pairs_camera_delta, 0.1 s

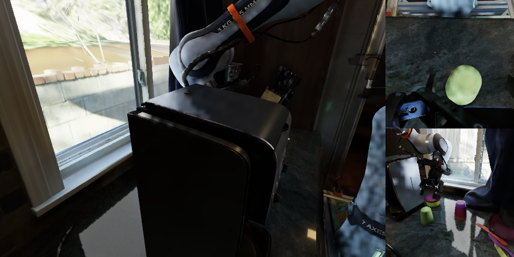R 151 62 601, 57 82 1, -48 34 -81, 88. Camera 446, 0 -92 -39

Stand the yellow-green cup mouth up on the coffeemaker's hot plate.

position x=-6 y=+18 z=+10 rotation rx=-4.7 ry=+5.0 rz=-6.7
